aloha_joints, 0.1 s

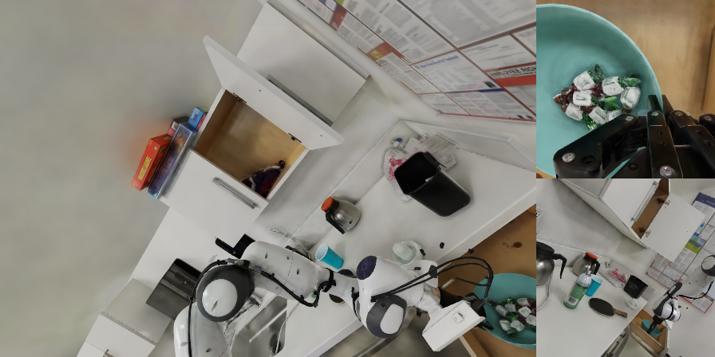R joints -17 39 -12 -132 12 178 -65, 440 -296 -84, 6 -17 -98, -44 88 -18, 4. Camera 106 -659 637, 66 74 -9, 38 -43 -82
[-0.300, 0.672, -0.204, -2.307, 0.209, 3.099, -1.140, 0.05]

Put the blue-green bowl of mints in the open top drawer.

[-0.360, 0.725, -0.157, -2.281, 0.207, 3.164, -1.162, 0.00]
